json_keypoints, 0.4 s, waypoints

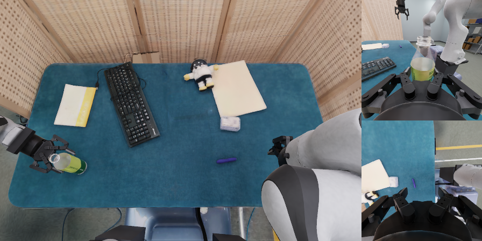R 328 -247 304, -2 -1 -100, -100 -2 2, 85. L 327 442 118, -34 -89 -30, -94 34 6, 64. Camera 241 4 854, 36 3 -93, 8 -100 0
{"right": {"points": [331.0, -246.1, 423.9, 380.8, -246.6, 302.8, 275.9, -248.2, 305.1]}, "left": {"points": [368.4, 548.9, 153.9, 288.1, 456.3, 120.2, 366.6, 427.9, 115.1]}}

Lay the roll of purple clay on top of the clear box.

{"left": {"points": [368.7, 547.9, 155.5, 279.4, 458.2, 121.9, 377.8, 421.7, 121.5]}}
